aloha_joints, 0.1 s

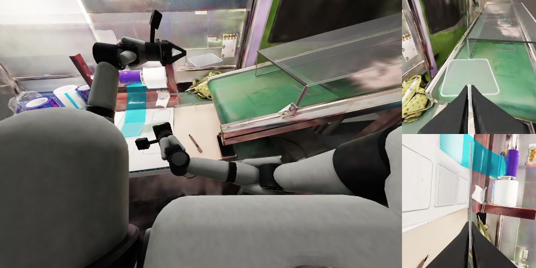R joints -20 -3 -77 -95 -74 53 -26, 486 248 138, 82 47 -34, 32 12 94, 3. L joints -30 30 8 -108 34 42 -63, 623 126 409, 39 -91 -12, -92 -40 -1, 4. Torso joints 549. Base. Camera 64 58 547, 69 1 -72, 0 -100 -1
[-0.530, 0.532, 0.144, -1.878, 0.597, 0.737, -1.101, 0.05, -0.346, -0.055, -1.338, -1.663, -1.285, 0.927, -0.462, 0.03, 0.549, 0.000, 0.000, 0.000]

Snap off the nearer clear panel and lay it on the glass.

[-0.530, 0.532, 0.144, -1.878, 0.597, 0.737, -1.101, 0.00, -0.221, -0.119, -1.329, -1.537, -1.261, 0.904, -0.356, 0.00, 0.549, 0.000, 0.000, 0.000]
